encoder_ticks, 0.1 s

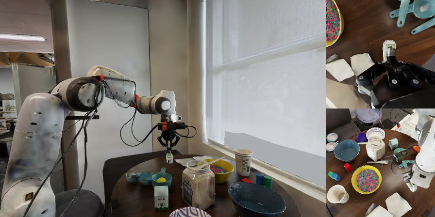R joints 17 12 5 -99 -3 111 -39, 581 225 106, 2 -1 -100, -89 45 -2, 13. Camera 158 -562 416, 44 89 -7, 90 -44 -2
2242,2189,2107,923,2012,3311,1601,13

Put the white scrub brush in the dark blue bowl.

2214,2174,2094,934,2030,3278,1531,0
